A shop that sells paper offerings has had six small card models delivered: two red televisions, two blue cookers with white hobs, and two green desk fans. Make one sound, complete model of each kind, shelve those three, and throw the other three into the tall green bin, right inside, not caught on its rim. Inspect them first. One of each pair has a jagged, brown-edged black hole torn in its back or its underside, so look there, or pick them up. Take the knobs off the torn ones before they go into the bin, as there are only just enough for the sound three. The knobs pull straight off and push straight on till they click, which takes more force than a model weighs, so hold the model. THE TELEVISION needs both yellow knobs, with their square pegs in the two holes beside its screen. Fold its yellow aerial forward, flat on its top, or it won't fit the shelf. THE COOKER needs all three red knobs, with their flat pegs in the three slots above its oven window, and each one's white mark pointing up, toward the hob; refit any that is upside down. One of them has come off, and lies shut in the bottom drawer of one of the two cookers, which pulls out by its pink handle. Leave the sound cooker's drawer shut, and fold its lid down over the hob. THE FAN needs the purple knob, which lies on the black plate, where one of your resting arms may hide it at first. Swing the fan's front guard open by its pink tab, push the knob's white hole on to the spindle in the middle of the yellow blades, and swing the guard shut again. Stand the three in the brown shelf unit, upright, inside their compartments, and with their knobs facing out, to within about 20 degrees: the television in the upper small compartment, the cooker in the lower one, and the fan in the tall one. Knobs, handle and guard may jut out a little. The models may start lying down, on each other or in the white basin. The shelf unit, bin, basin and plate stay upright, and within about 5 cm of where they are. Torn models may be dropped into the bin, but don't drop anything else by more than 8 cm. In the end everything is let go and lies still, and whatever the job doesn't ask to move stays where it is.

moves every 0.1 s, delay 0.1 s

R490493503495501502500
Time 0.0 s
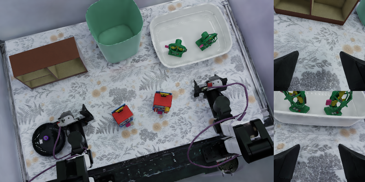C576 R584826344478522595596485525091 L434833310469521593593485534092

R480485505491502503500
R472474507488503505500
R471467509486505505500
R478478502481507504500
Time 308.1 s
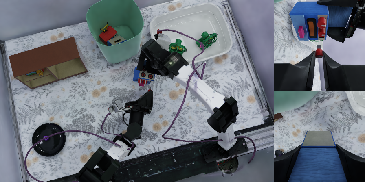C576 R519804350473588539594533489072 L520807322518501598534406494014

L501495513
L500493512
L500493510
L500494509
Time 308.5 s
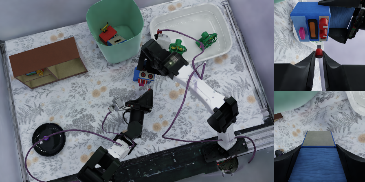C576 R519804350473588539594533489072 L520807323517501598535406495014

L500494509
L500494509
L500494507
L500496504
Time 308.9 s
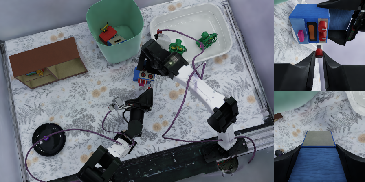C576 R519804350473588539594533489072 L520806325516500599534406495014

hold
hold
hold
hold
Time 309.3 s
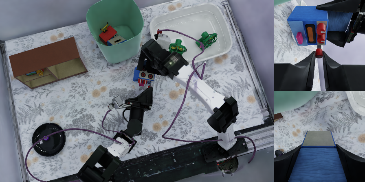C576 R519804350473588539594533489072 L520806326516500599534406494014

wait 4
L500499501
L501498502
L501497503
L501498504
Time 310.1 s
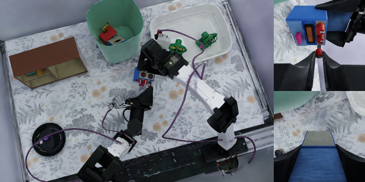C576 R519804350473588539594533489072 L520805326517500599534406494014

L500499503
L500501503
L500502502
L500502502
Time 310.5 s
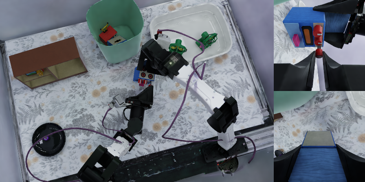C576 R519804350473588539594533489072 L520804327517499599533406494014

L501502503
L500502503
L501502503
L501502503
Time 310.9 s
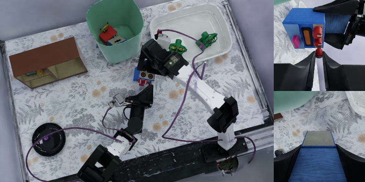C576 R519804350473588539594533489072 L520804328516499599533406494014

L501502503
L502501505
L502501506
L502501508
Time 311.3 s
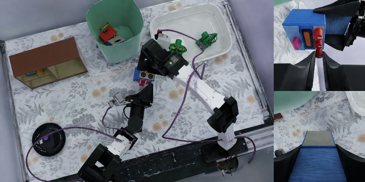C576 R519804350474588539594533488072 L520804329516499599534406494014

L502501509
L501501508
R497500498 L501501508
R497500498 L500501509
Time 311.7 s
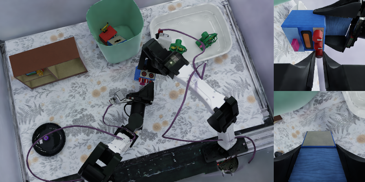C576 R520804351475588540594532488072 L521805331517500599534406494014

R497500498 L501501510
R498500499 L501501510
R498501497 L500501511
R497501495 L500501512
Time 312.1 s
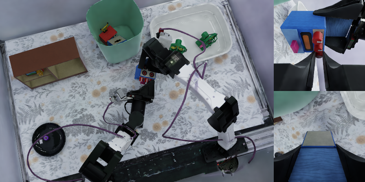C576 R521804353475588541594533487072 L522805333517499598534406493014

R496501494 L499501512
R496502491497498500490 L499501510
R496502489496498500490 L500500500
R495503487496497501490 L500500500500500500490
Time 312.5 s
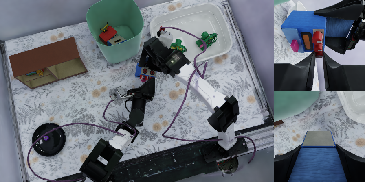C576 R522804355476587544594533487072 L522804335518499598534406493014

R495503487496497501490
R495503487496497501490
R495502487496497501490
R495502487496498501490
R495502487496498501490
R495502487496498501490
R495502487496497501490
R495502487496498501490
R495502487496498501490
R495502487496498501490 L499500500500500500514
R495502487496498501490 L499500500500500500510
R495502487496498501490 L499500500500500500509
R497501492497499500490
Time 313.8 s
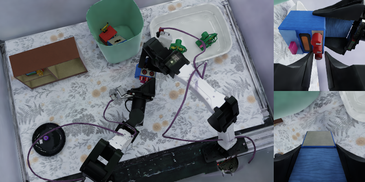C576 R521804354475587542594533488072 L523805335518500598534406493024

R497501492497499500490
R497501492
R497501492 L498500493
R497501492 L497501486
R497501492 L497501487
R498501493 L496501482
R499500497 L497498482
